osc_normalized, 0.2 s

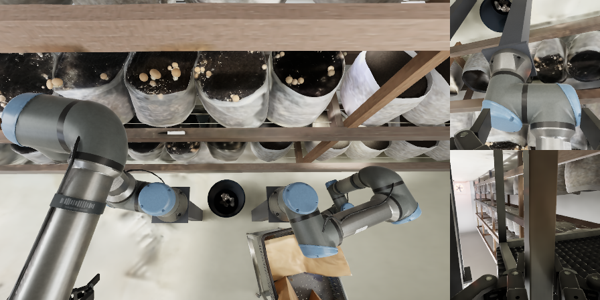R -121 -453 556, -43 90 0, -90 -43 0, 27. L -211 406 1270, 54 -21 -81, 26 96 -7, 87. Camera -103 13 1931, 35 0 -94, -1 -100 0

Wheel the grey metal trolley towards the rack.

[0.014, 0.063, 0.000, -0.001, 0.000, 0.041, 1.00, 0.000, 0.000, 0.000, 0.000, 0.000, 0.000, -1.00]
